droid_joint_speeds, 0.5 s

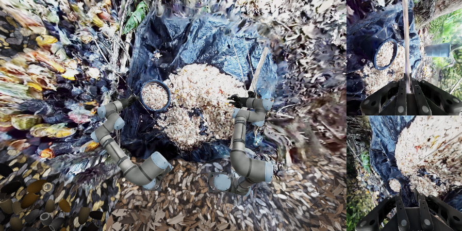R joints -103 -105 -95 -53 138 38, 623 -357 408, 36 68 -64, -54 -41 -74, 40. L joints -47 -90 -93 -88 36 3, 599 361 525, 55 -60 -58, 36 -45 81, 12. Camera 13 5 1970, 30 5 -95, 2 -100 -5

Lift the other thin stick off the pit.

[-0.21, -0.28, 0.24, -0.10, -0.45, 0.49, 0.54, 0.35, -0.08, 0.08, 0.38, 0.16, -0.61, 1.00]
